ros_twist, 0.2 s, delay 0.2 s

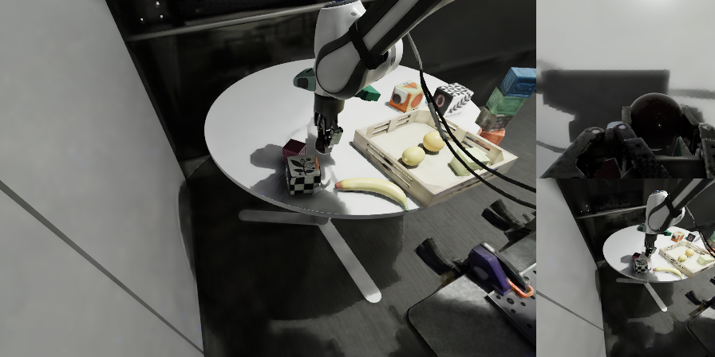R 624 166 64, 0 0 -100, -98 20 0, 47. Camera 141 525 527, 66 -25 -71, -41 -91 -7

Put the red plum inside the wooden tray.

twist: {linear: {x: -0.007, y: 0.016, z: -0.035}, angular: {x: -0.01, y: 0.02, z: 0.02}}
gripper: {position: 0.008}
